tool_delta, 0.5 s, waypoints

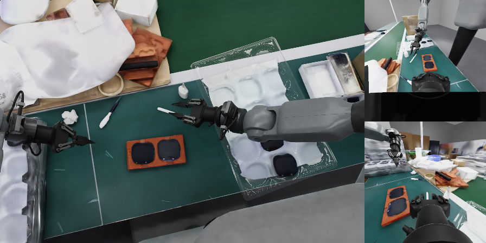R -30 1008 333, -84 47 29, 32 0 95, 31. L -269 939 203, 79 61 -3, -4 1 -100, 0. Camera 1056, 0 96 28, 100 0 0

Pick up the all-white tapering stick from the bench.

R499500502500500500499 L501493522498499501500
